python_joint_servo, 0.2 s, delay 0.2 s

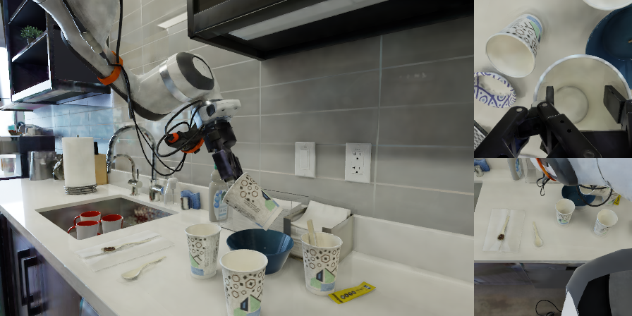R joints 35 3 -27 -112 -26 111 80, 565 -16 211, 1 -43 -90, 87 46 -21, 51. Camera 101 -420 350, 75 66 -9, 66 -75 -1
arm.servo_j([0.616, 0.057, -0.469, -1.963, -0.461, 1.934, 1.393])
arm.gripper.move(0.051)

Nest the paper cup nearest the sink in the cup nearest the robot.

arm.servo_j([0.528, -0.032, -0.538, -1.957, -0.137, 1.829, 0.987])
arm.gripper.move(0.052)
